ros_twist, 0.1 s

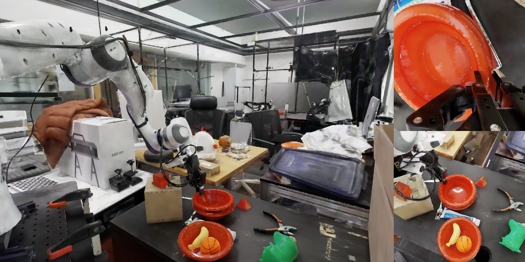R 652 108 66, 4 -42 -91, -9 90 -42, 15. Camera 153 -585 525, 56 80 -21, 82 -58 -2

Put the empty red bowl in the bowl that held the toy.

twist: {linear: {x: 0.000, y: -0.001, z: 0.005}, angular: {x: 0.00, y: 0.00, z: 0.00}}
gripper: {position: 0.000}
